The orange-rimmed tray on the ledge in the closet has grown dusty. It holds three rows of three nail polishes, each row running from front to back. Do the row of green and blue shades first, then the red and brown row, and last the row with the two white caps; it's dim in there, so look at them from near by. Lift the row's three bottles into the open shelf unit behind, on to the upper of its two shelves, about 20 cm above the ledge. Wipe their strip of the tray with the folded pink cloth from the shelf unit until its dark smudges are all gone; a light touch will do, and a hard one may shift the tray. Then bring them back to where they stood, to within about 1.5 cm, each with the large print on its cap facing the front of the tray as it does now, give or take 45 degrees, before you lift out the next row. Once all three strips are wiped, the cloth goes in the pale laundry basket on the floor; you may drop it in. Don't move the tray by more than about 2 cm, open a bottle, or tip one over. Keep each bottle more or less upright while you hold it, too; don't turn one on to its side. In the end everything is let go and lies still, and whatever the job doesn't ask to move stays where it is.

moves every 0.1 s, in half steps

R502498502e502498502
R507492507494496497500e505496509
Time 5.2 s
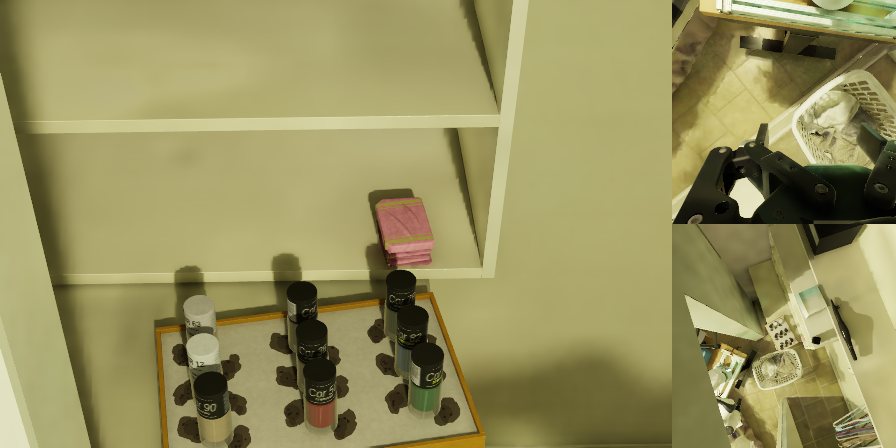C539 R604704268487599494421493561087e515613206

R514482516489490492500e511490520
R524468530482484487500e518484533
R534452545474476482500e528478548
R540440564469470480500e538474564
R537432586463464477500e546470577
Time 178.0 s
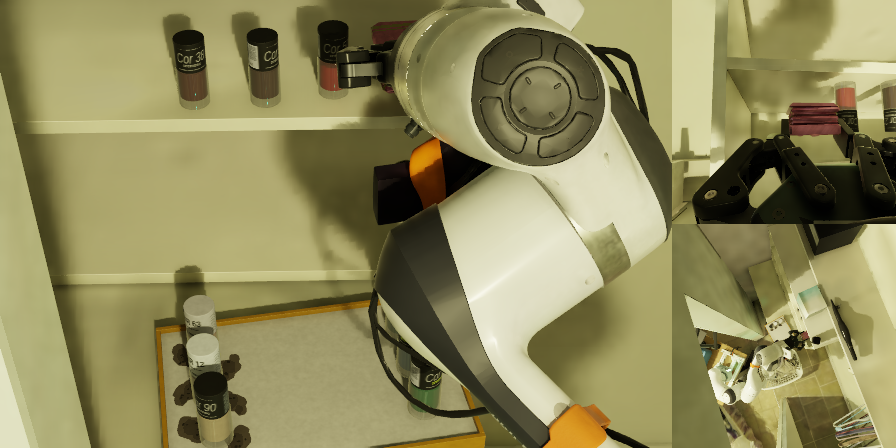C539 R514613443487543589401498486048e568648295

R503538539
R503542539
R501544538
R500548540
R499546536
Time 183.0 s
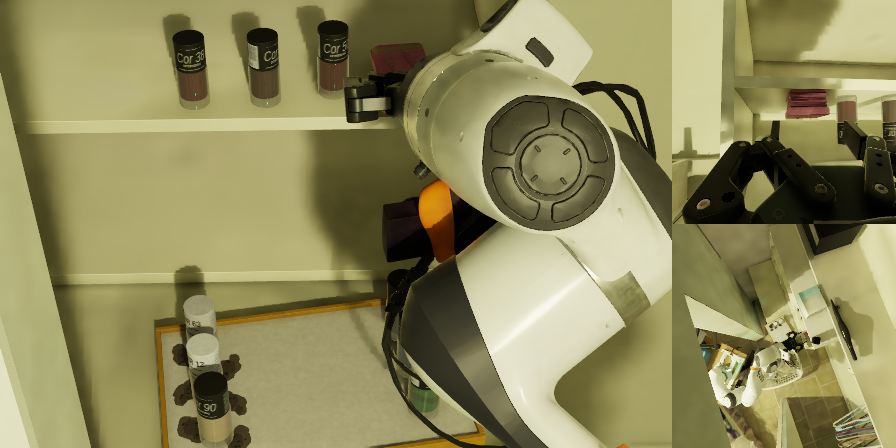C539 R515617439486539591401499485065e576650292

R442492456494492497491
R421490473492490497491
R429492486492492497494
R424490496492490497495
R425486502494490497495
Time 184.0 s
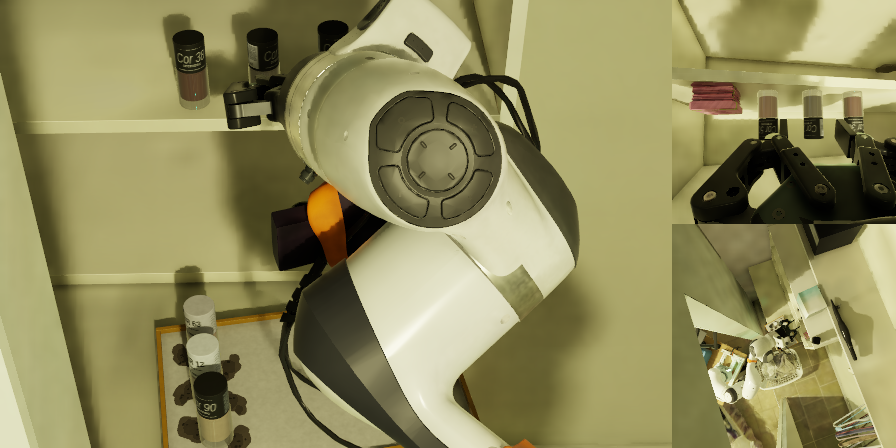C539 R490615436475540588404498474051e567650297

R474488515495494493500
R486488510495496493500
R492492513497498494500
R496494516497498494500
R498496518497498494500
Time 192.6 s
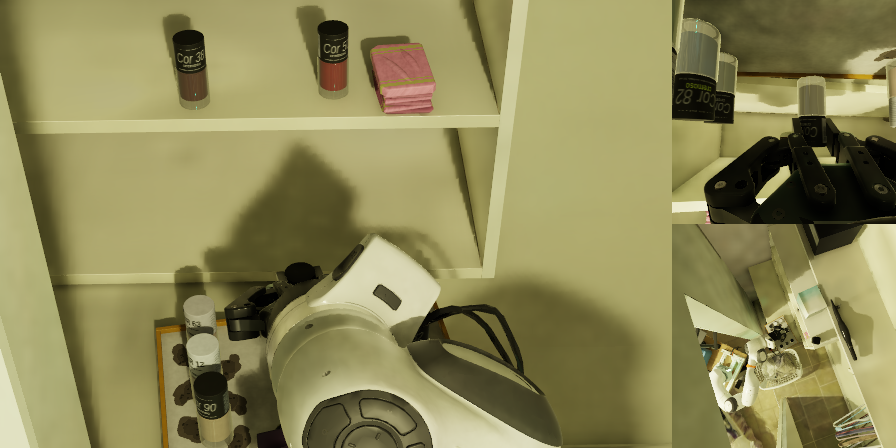C539 R491656420485544589402502482027e587655287

R503510494501502506490
R503510494503502505490
R501506494503502505490
R501500492503502505490
R501494492503502506490
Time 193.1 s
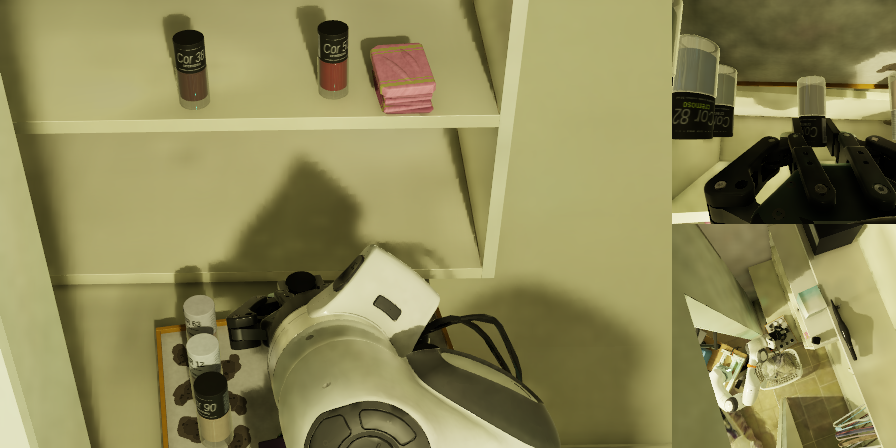C539 R491659421485544589402502482027e588656288

R501490492503502506490
R501490492503502505490
R501490490
R503492492
R503492492
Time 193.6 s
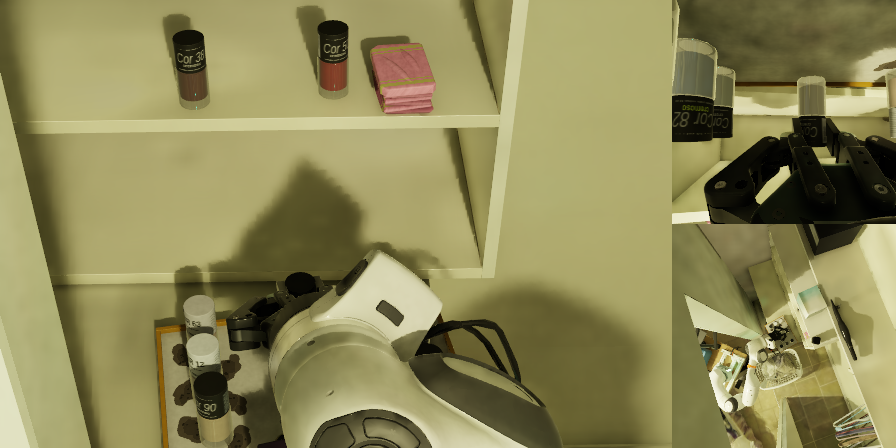C539 R491659420484542589402500482027e588656287

R503492494
R503492496
R500494498
hold
hold
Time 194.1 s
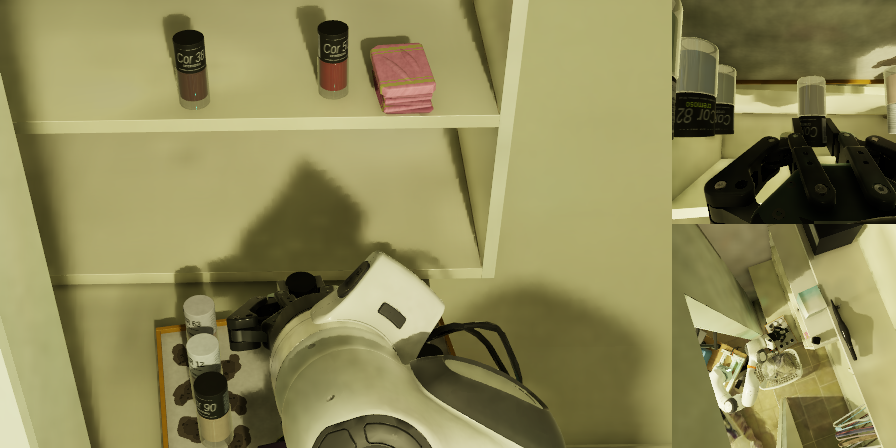C539 R491657419484542590401500483027e588655286

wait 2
R502502502
R502504502
R502504502
R502504502
R502504502
hold
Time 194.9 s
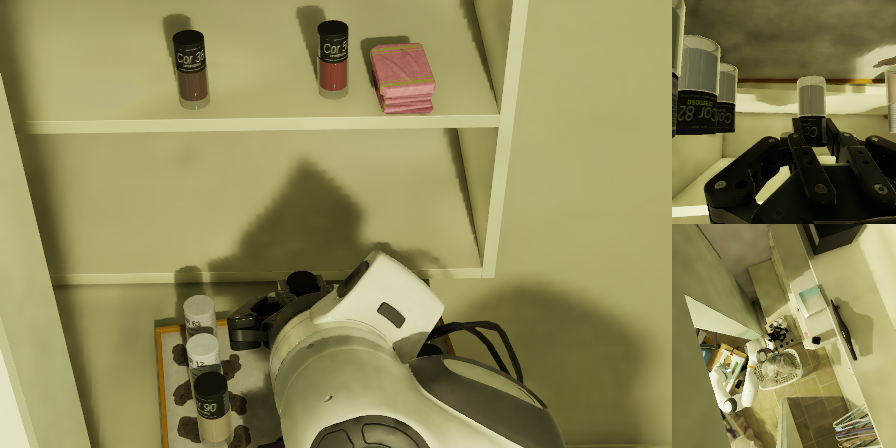C539 R491657420485542590401501483027e588655286

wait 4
R500506502
R500512502
R500518502
R498520500
R496514499
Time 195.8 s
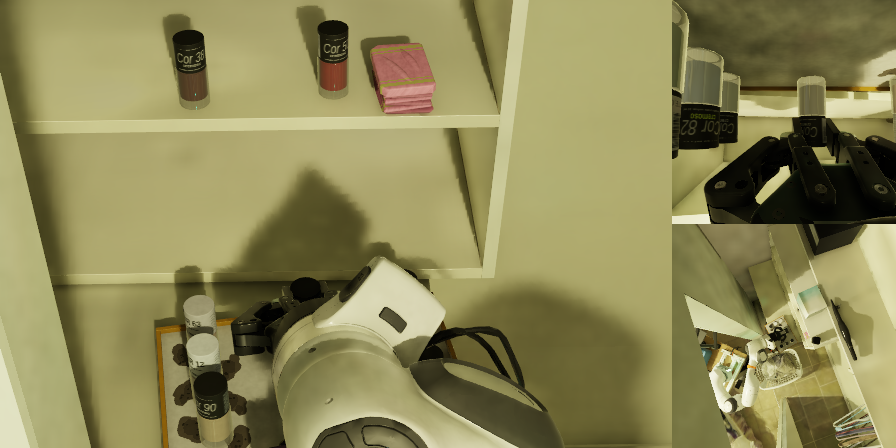C539 R492660420486543589401501484027e588655286

R494506497
R492502497
R492500497
R492500497502498502520
R492500497502498502521
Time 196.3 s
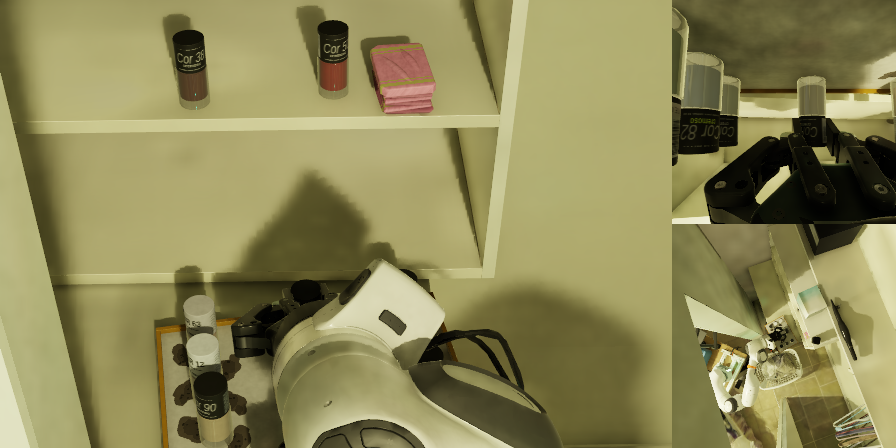C539 R492660420486543589401501484030e588655286

R492500497502498502520
R494502497500498500513
R496502497
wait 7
R500486498
R501474494
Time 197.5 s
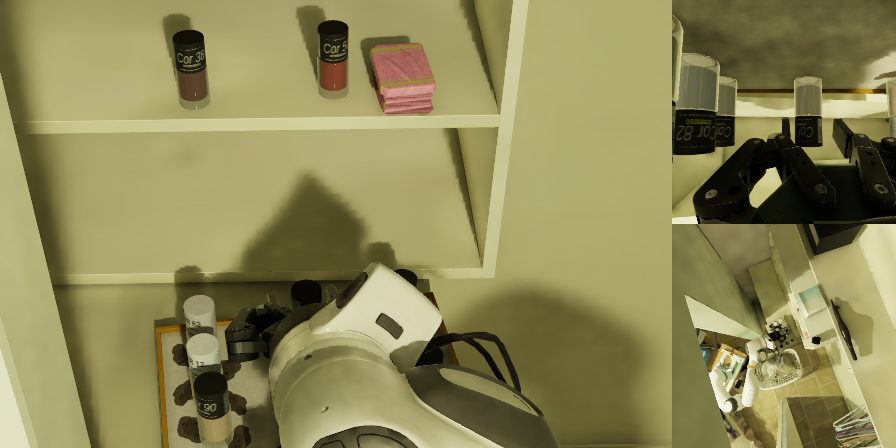C539 R491660420485542590401500484047e588655286

R502444488
R504422482
R502396488500500498500
R497380495501500496500
R479378517503498494500
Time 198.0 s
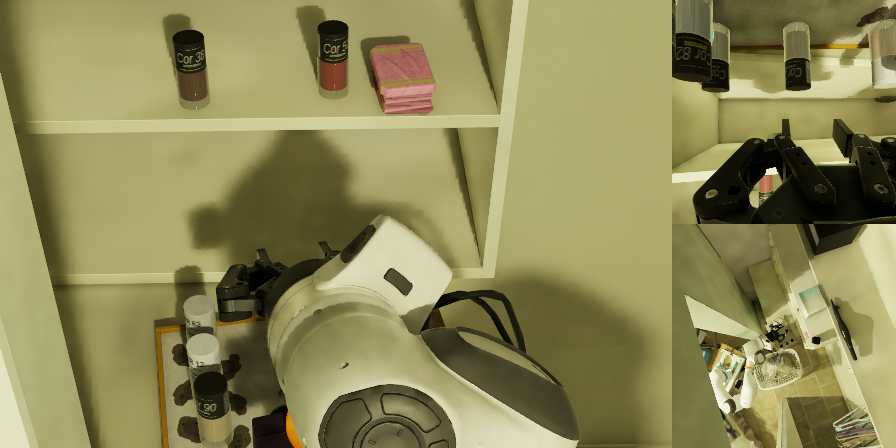C539 R489643417481539590402497480047e587653286

R461382537503496494500
R444388555505494495500
R434390566505492495500
R433392574506492497500
R436394582506492497500
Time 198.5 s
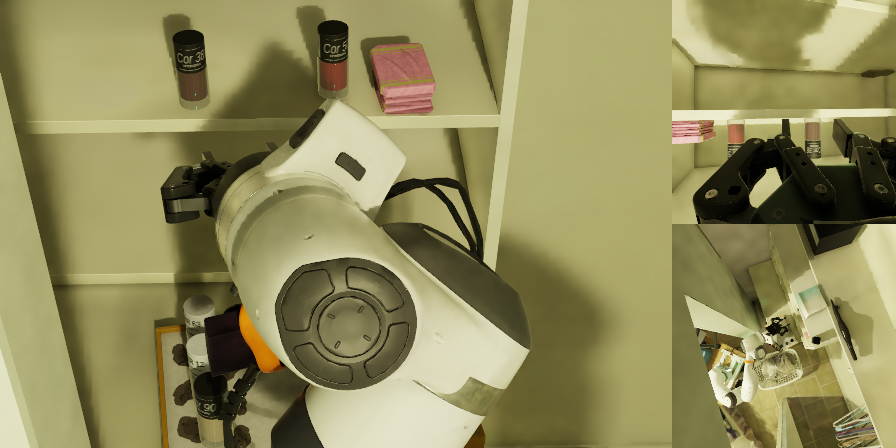C539 R478623425475534591403498474047e574650293

R453420580505494497500
R470446573
R484466560
R493478550
R498484540
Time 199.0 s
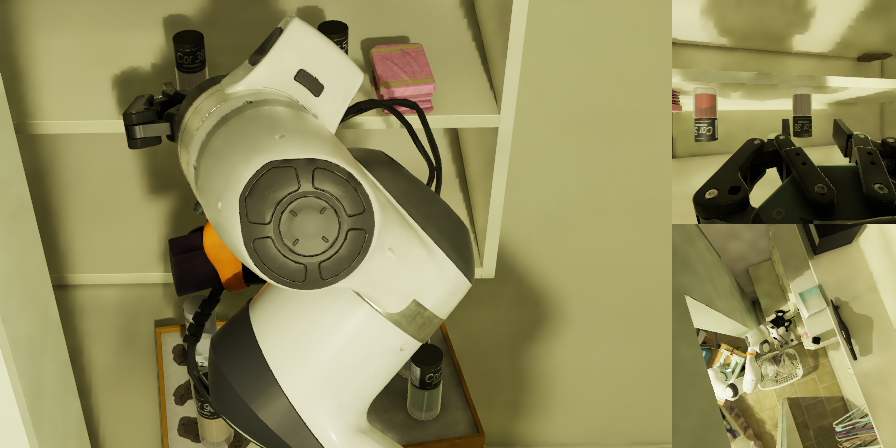C539 R471615434472532591404498471047e560650299

R500488532
R500492528
R498494526
R498496526
R498498528499500496500
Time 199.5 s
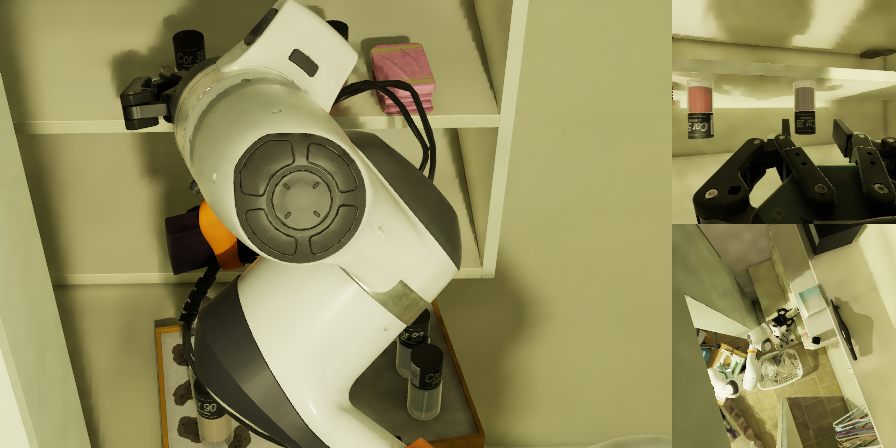C539 R470614438472531591404499471047e555651301

R499500522
R502502516
R502504512
R503504508
R501506508
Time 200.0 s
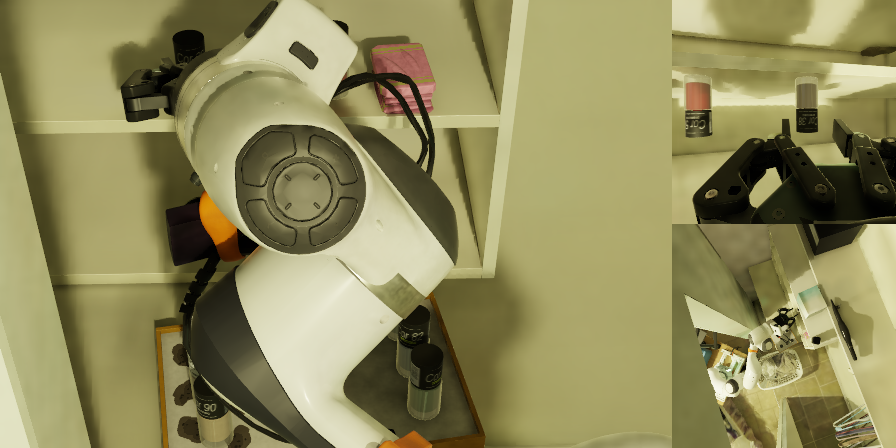C539 R470613440472531591404499471047e553651301

R501506508
R501504506
R501500504
hold
hold
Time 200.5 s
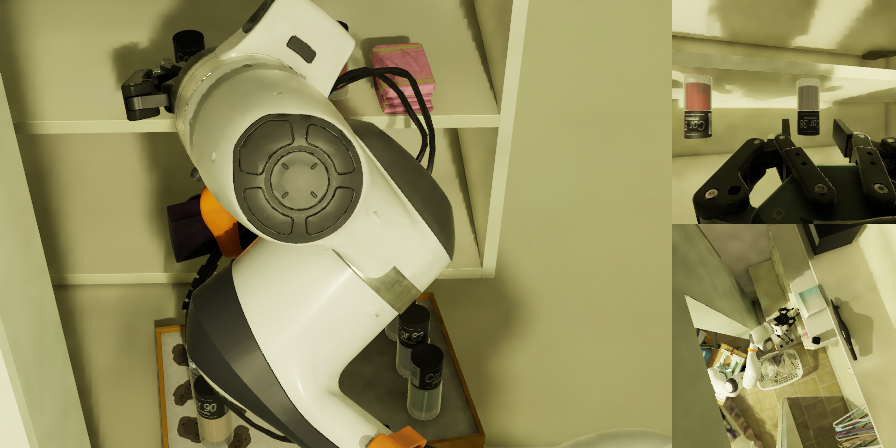C539 R470614441473532591404500471047e551650301

hold
hold
R498504500
R498504500
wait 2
R497504510
R493506521
R487508539
R481508552
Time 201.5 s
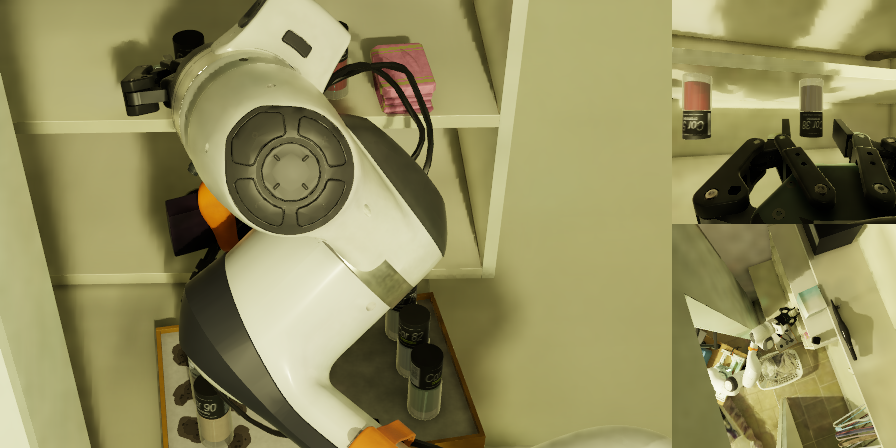C539 R470614444474533591404501472047e548650302

R478508554
R479510550
R485512536
R492514527
R498514518
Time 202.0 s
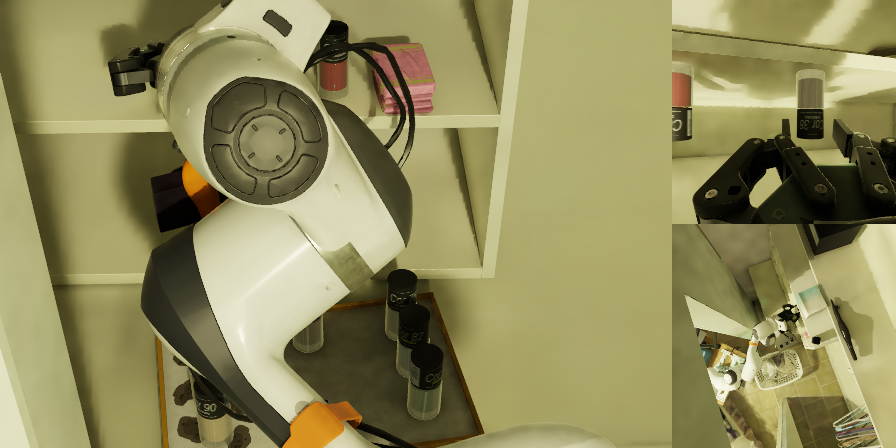C539 R467613449474533591404501472047e536652303

R500514514
R498516512
R495518509
R493518507500498502460
R494514503500498502460
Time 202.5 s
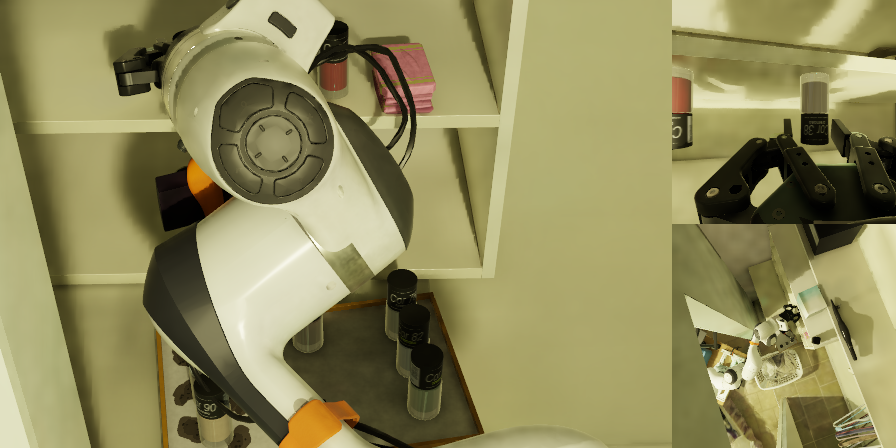C539 R467615451474533591404500472039e535652303

R496506501500498500460
R498500500500500500466
R500496498500500500473
R500496498500500500473
R502496498500500500473
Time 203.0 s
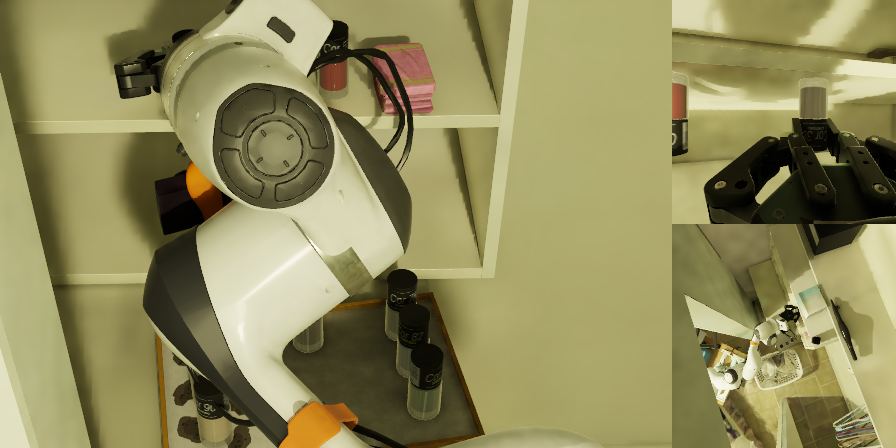C539 R467615451473532591404500471027e535653304

hold
hold
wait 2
R505486495
R506470487
R513454461
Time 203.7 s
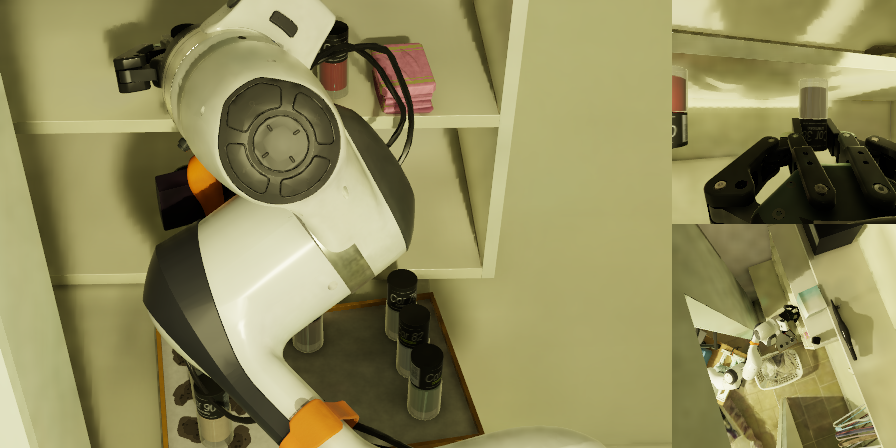C539 R467613450471532590405499470027e536652303

R523444439
R530458415
R536476400496506497490
R535500392496506497490
R526520413494506497490
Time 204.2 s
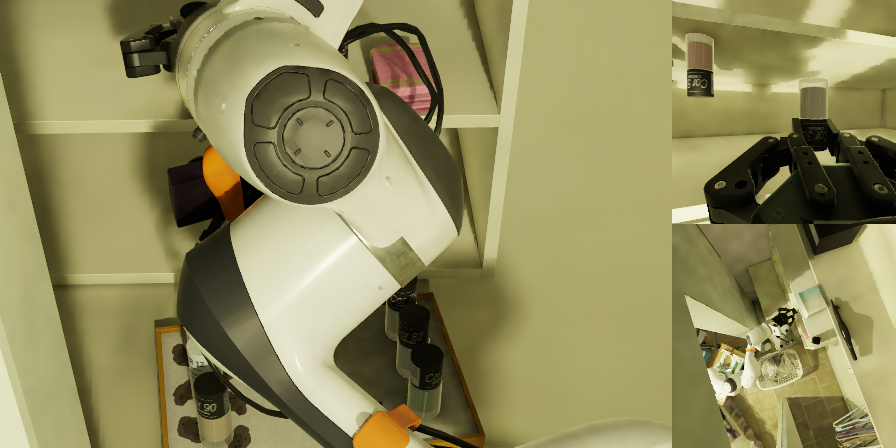C539 R471603439471530591405500470027e549648301

R528540415494506499490
R530550411492508499490
R535554404494508499490
R531546420494508499490
R539556425494510499490
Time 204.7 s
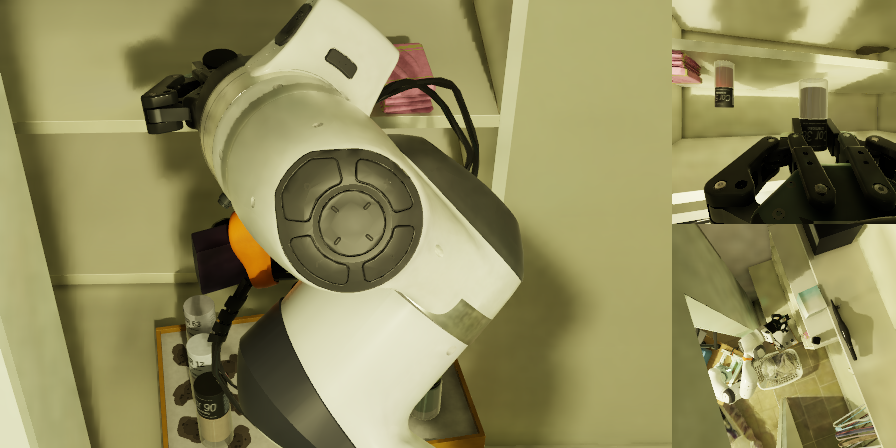C539 R477607425472530591404501471027e568646294

R542568427494512501490
R549576426494514501490
R541566439496512501490
R545568440498514502490
R545574440498514502490
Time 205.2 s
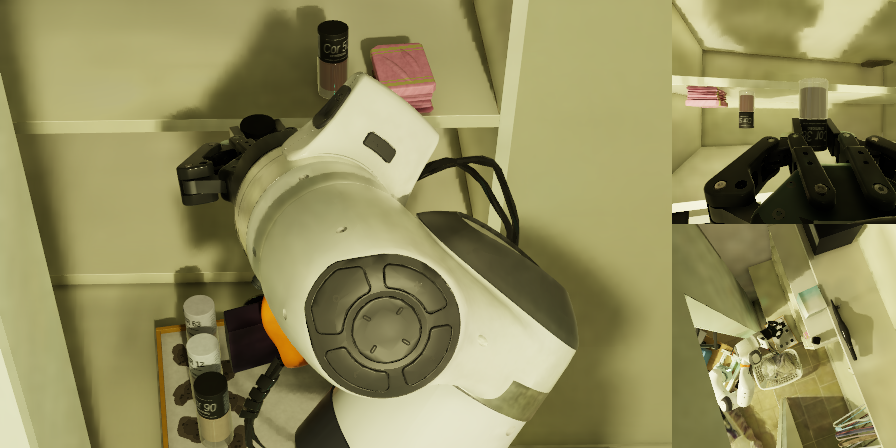C539 R484616415477532592403501475027e581646286

R549582436498514502490
R540568447498512502490
R537576455498510502490
R531586462497510504490
R529594464497510504490
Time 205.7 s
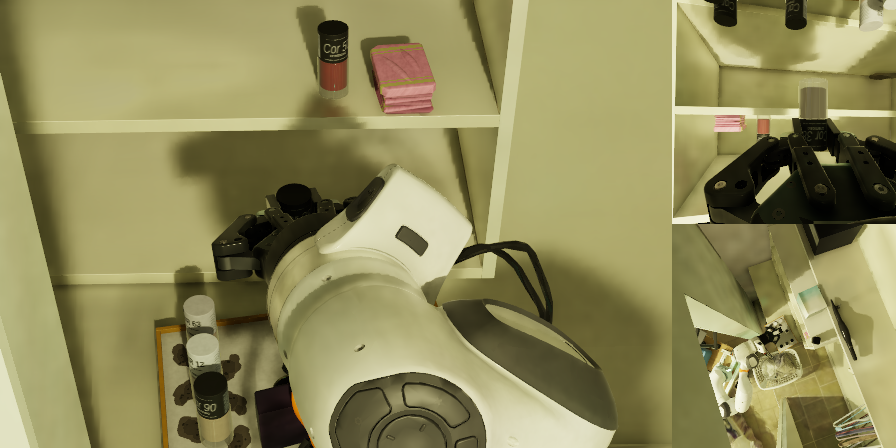C539 R491627408481532593402502479027e590648280

R522606475497510504490
R516614486499508504490
R509608493499506504490
R503598496499504504490
R500582498499502506490
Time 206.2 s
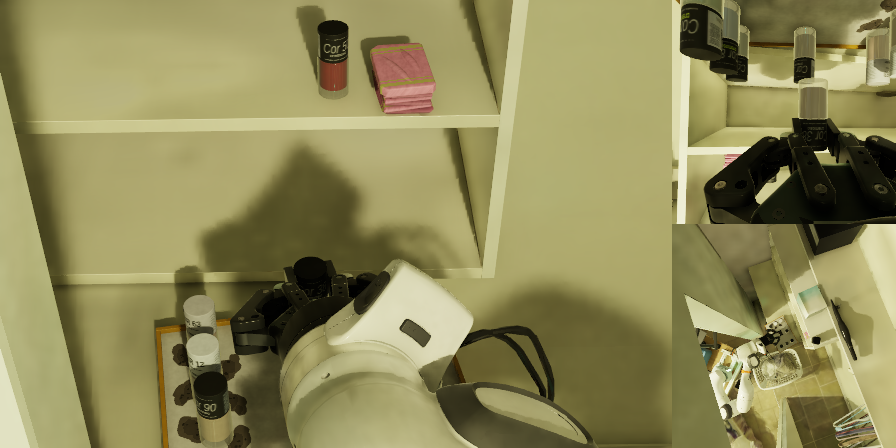C539 R493644407484533593402503482027e595652278

R498566498499502506490
R499554496499502506490
R499546496501500506490
R497536494501500506490
R499532494501500506490
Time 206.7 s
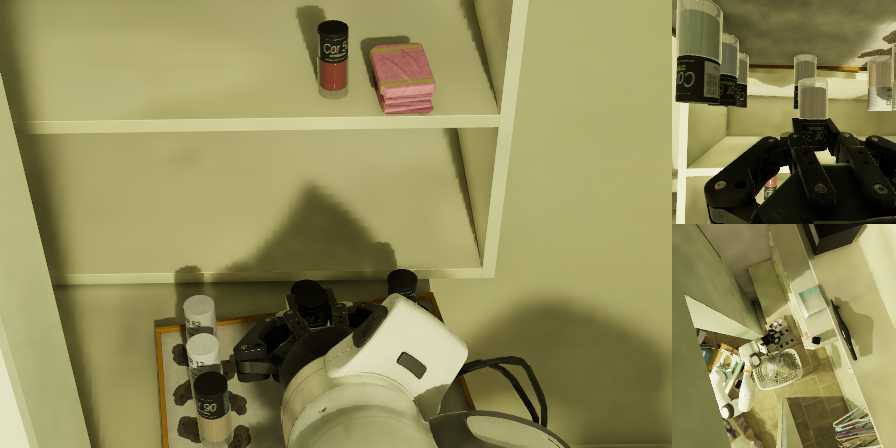C539 R493651408484533593402503482027e596655279

R499532494501500506490
R499532494
R499534494
R499534494
R499528494
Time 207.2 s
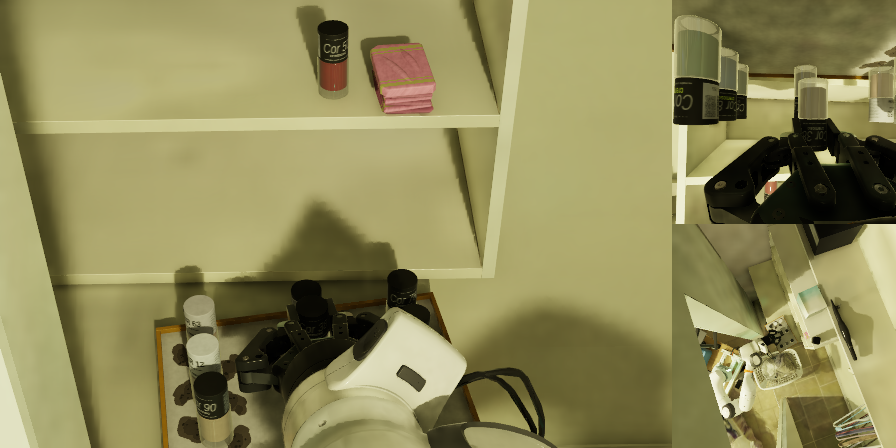C539 R493655409484533593402503482027e596656279

R497522492
R497516492
R497514490
R497514492
R497514492
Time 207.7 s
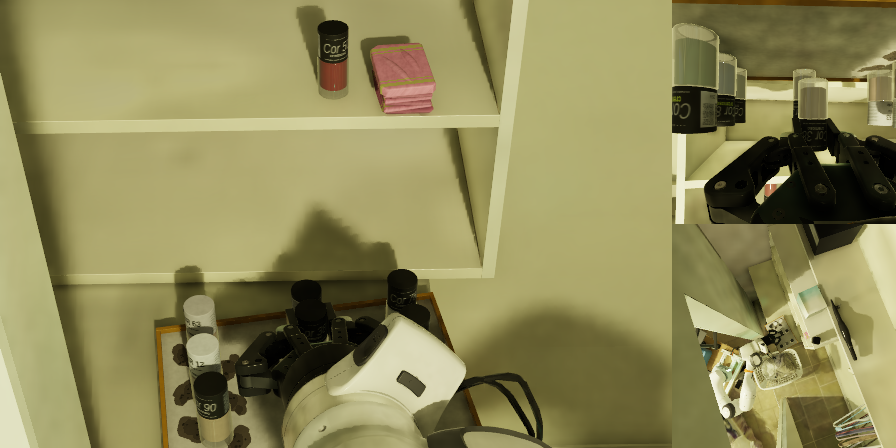C539 R493656409484533593402501482027e596657279

R499512492
R503508494
R505502497
hold
hold
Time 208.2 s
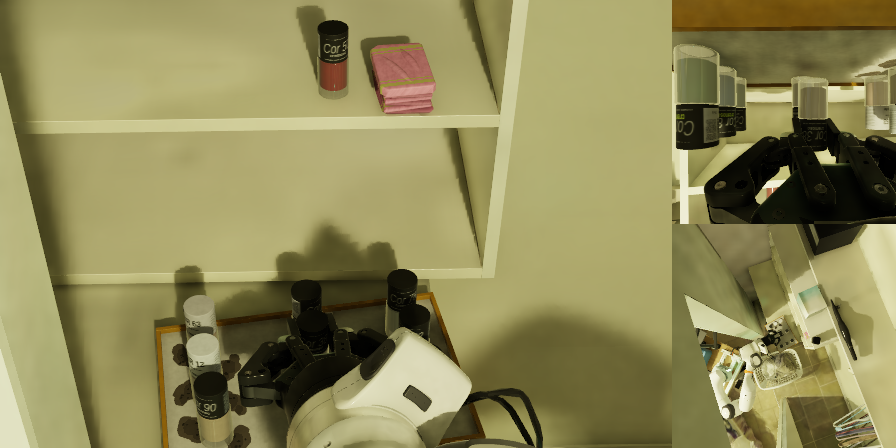C539 R493658408483532593402499482027e597657278

hold
hold
hold
hold
hold
